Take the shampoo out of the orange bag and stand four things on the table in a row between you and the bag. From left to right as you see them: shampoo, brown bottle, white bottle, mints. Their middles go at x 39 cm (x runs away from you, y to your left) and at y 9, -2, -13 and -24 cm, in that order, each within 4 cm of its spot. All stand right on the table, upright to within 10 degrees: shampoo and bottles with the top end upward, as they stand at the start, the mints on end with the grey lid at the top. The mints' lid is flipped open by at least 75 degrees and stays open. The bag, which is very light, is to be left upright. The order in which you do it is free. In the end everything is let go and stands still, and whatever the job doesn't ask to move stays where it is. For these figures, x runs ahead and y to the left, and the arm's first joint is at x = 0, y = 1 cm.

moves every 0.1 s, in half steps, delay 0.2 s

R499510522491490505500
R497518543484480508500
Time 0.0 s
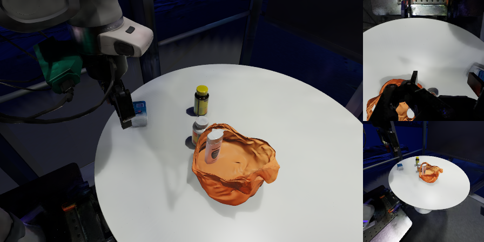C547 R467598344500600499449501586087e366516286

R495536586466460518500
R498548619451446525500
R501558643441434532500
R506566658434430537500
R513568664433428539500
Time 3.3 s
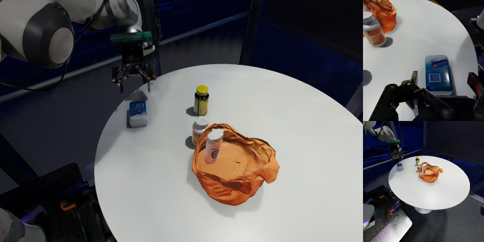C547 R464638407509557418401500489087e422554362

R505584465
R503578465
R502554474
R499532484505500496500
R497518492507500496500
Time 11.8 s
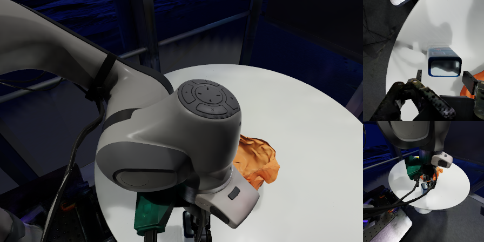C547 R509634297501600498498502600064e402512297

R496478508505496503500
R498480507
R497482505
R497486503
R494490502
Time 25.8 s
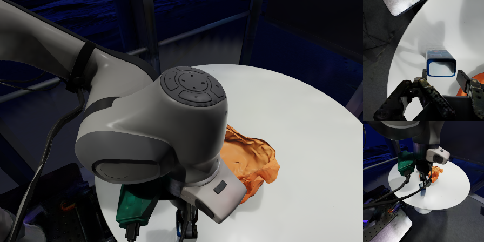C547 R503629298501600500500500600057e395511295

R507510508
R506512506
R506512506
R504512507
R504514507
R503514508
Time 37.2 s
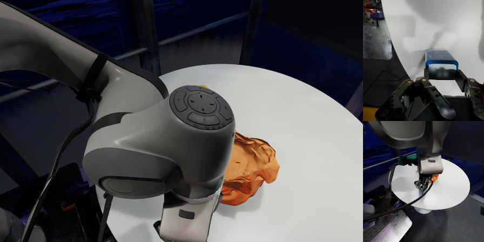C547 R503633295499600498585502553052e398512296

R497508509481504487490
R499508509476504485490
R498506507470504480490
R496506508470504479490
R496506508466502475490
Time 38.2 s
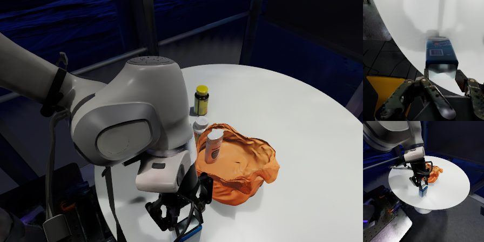C547 R503631295520590462586503551052e392511299

R493508511465504476490
R491508511463504477490
R493508511463504477490
R495508510461504477490
R497510509461504477490
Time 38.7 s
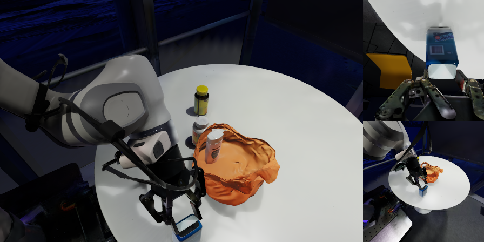C547 R503629296535572440586501551052e392511302

R497510509461504477490
R498510513461504477490
R499512515461504477490
R501512516461504479490
R506514517463502479490
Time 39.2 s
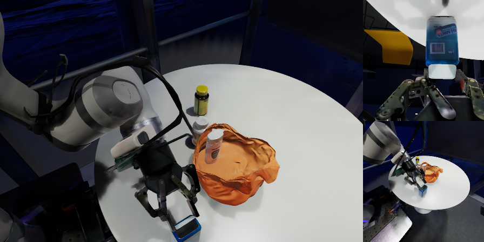C547 R501628296544547424586501550052e399512306

R509514520466502480490
R511516520468502481490
R511516520471502482490
R511516520473502484490
R511518520476502485490
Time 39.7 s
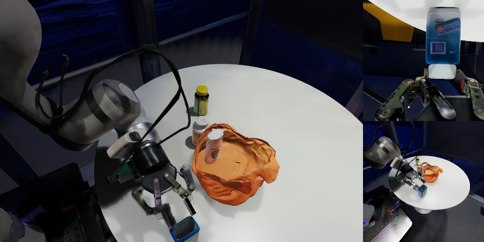C547 R501627296548523416587501550052e411515311

R511518520478502486490
R508518518482502489490
R508518516484500491490
R507520515492500494490
R509520514
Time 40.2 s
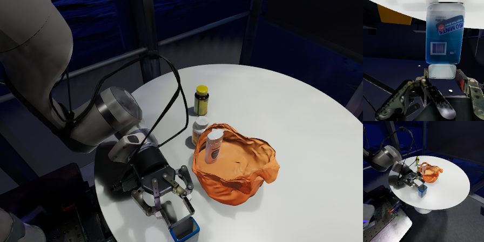C547 R500627297549508413587501550052e420519315

R509520514
R508520512
R508520512
R508520512
R508520512
R508520512
R504510505502502499521
R497502499500500500521
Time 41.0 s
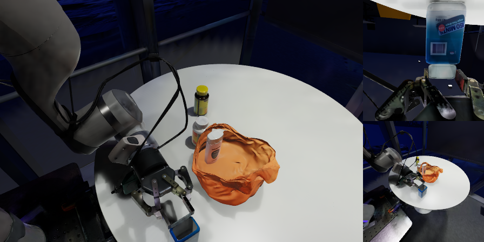C547 R500627297550505413587501550052e422520316

R498500501500500500521
R501496502502500499511
R498484513515500506500
R495470523529502511500
R489448537553502527500
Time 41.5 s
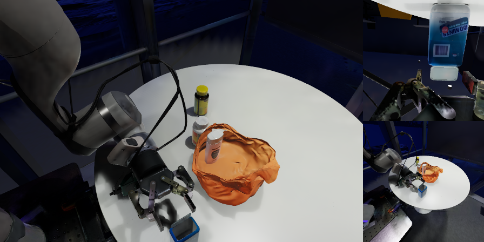C547 R500629297550508413587502550073e416518314

R482422548574502539500
R484402560589500544500
R486392566595496544500
R503406583599494543489
R519426601599494543489
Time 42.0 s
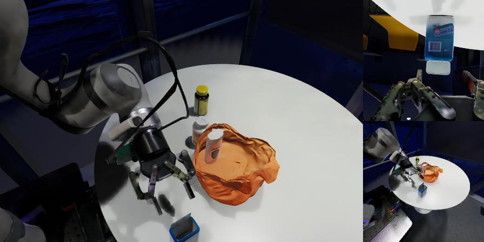C547 R498620306536558427588504546071e397512307

R554460630590494542492
R584486657580494539500
R608510677571494537500
R619526686567494537500
R620534677560496535500
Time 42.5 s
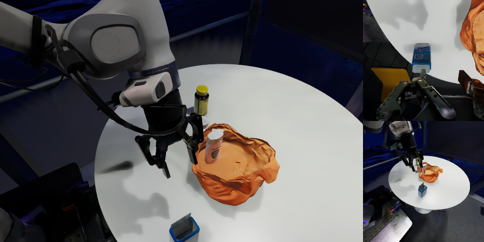C547 R503613324520592465587500549061e389512302

R618534665555496532500
R596534630540496525500
R573532600530496520500
R545518565517498513500
R525502544511498509500
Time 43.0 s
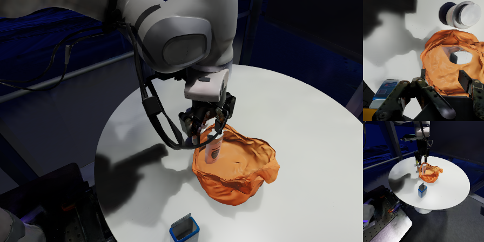C547 R520621348503600496586499551061e411515307

R513488532508498506500
R507482527506498504500
R502482525506498504500
R501484523506500504500
R500488519504500505500
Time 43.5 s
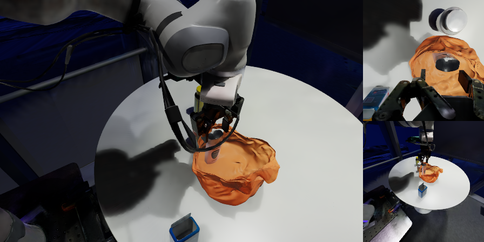C547 R523622350502600498586499551061e417517309

R502494512
R503500508
R503504503
R502504499
hold
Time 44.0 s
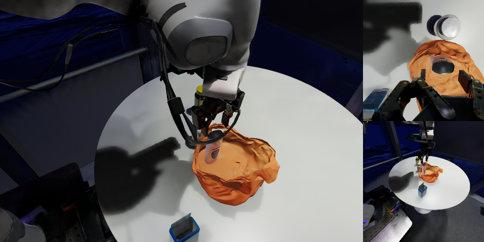C547 R523621353500600500586500551061e418517310

hold
hold
hold
hold
hold
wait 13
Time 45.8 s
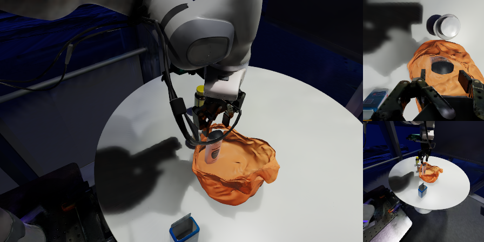C547 R523621353499600500586501551061e419517310

hold
R501522504500504500500
R504542507500508500500
R505560509499508498500
R510572511501508497500
R515574512501506496500
R516572509501506496500
R515554508501504496500
R508550506
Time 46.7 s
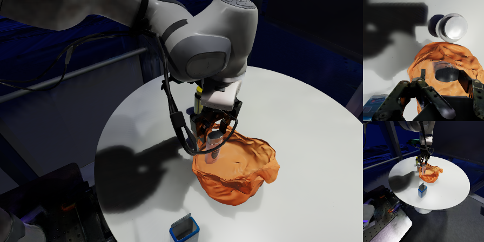C547 R523628353500600500587500549062e420518311

R505550503500504500460
R503548503500504500460
R503548503500504500460
R510536505499504498460
R506528504500504500460
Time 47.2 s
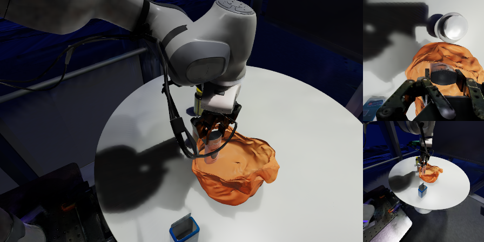C547 R523631354500600500587500549044e421518311

R505528503500502500460
R505528503500502500460
R505528503
R505528503
R505528503
R505528503
R505528503
R505528503
R505528503
R505528503
R505528503
R505528503
R505528503
R505528503
R505528503
R505528503
R505504503
R505480503
R505430503
R504380501
R504332501
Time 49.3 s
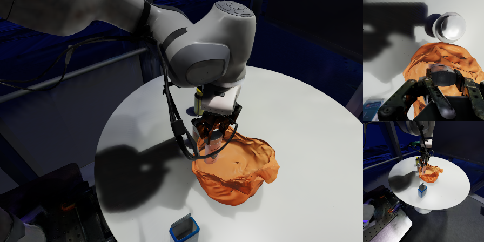C547 R523630354500600500587500549044e420518311

R503304501
R473314507
R443334513
R396394522
R360442530
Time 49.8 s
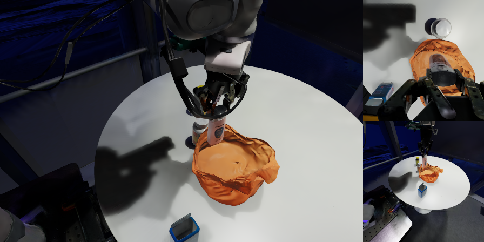C547 R520599355500600500587500549044e410515308

R334490532
R318518529
R318538523
R325548520501504496490
R334554520501506491490
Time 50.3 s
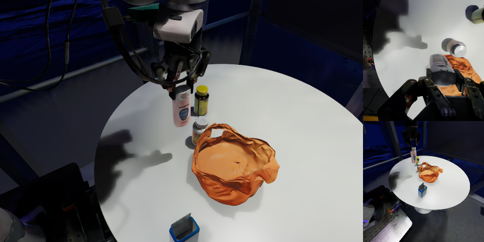C547 R491599362496600499587504550044e392512303

R340558520503506491490
R365560518505506490490
R389562514505504490490
R430568506505504490490
R463574502506504492490
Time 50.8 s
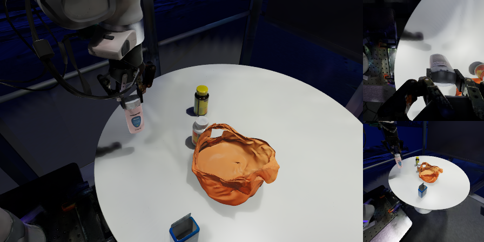C547 R463612367497600497587504549044e377512298

R488572502506504492490
R501566504506504494490
R507552508504504494490
R508542512504504494490
R509532516505504496490
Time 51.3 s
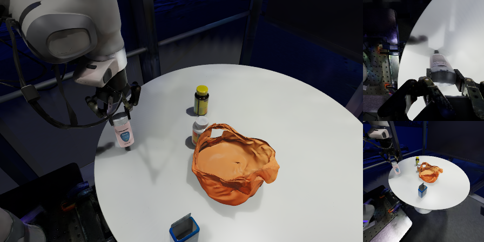C547 R459625365498600498587502549044e374512297

R510526518505502496490
R512520517505502496490
R512516517
R509508516
R507504515
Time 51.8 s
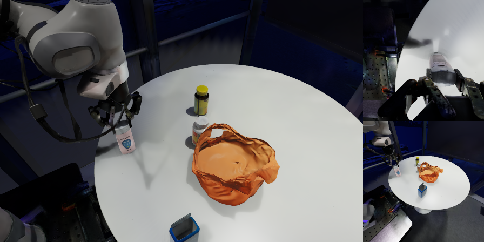C547 R459631365499600499587502548044e377512298

R507504515
R506504513
R506504513
R506504513
R506504513
R505504509
R504504505
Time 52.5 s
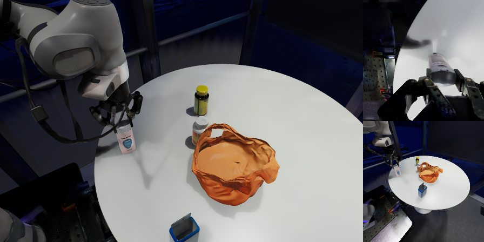C547 R459631367500600500588500548044e377512299

R503504501
R502504499
R502504499
R500504500498500501521
R497502499498500501521
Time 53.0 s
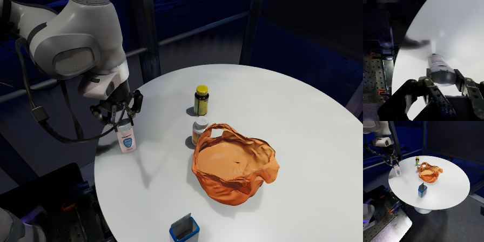C547 R460631367500600501588499548044e377512299

R499500498500500500521
R499498498500500500514
R504470499500500500505
R506446500
R541430522500500500514
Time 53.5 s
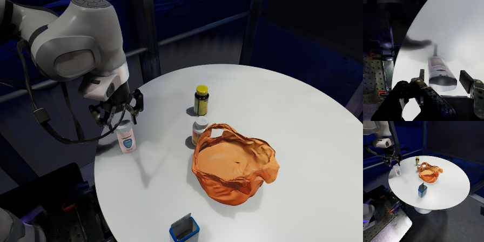C547 R459632367500600500588500548065e378512300

R573420541498498501514
R606432559496498501513
R632454572493496504500
R648478577491494505500
R656492583490494508500
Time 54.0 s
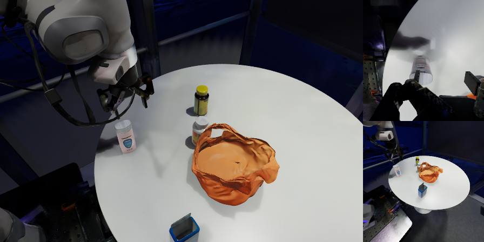C547 R473622378504600505587495549079e388512304

R659496586490496508500
R661492585490496508500
R661488585489496506500
R662486581489496504500
R651486572489496504500
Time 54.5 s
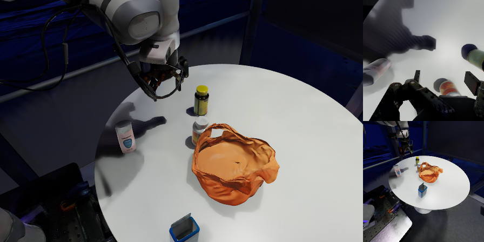C547 R498623396502600505586496552079e413518317

R639490563489496504500
R607500542488498502500
R578508527488498502500
R549502507487498500500
R530492494487498500500
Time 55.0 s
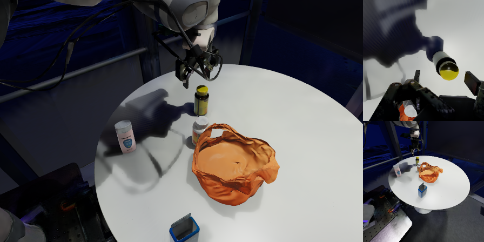C547 R517625408499600505585498553079e430527325

R520480485487498498500
R514476478489498497500
R513474477489498497500
R511478475487500498500
R507480477489500497500
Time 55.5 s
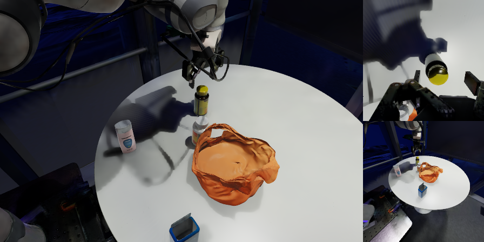C547 R520626409499600505585498553079e434531328

R501488485491500499500
R497496491
R496500495
R497502497
hold
